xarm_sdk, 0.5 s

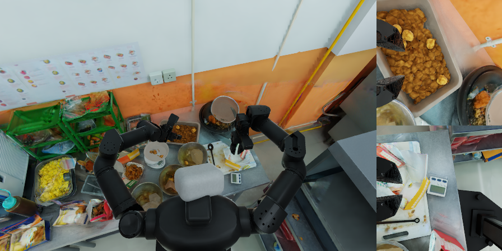R 410 -260 194, -22 -2 -97, -10 99 0, 19. L 597 100 120, 49 -30 -82, -56 -83 -4, 43. Camera -114 29 1268, 56 -1 -83, -2 -100 -1
right.set_servo_cartesian([410.2, -259.9, 194.2, 179.8, -13.0, -174.1])
right.set_gripper_position(176)
left.set_servo_cartesian([597.0, 100.5, 119.8, -177.4, -35.1, -35.5])
left.set_gripper_position(391)

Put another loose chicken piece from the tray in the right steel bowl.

right.set_servo_cartesian([410.2, -259.9, 194.3, 179.7, -13.1, -174.2])
right.set_gripper_position(179)
left.set_servo_cartesian([675.8, 116.1, 73.3, -180.4, -41.8, -23.0])
left.set_gripper_position(405)
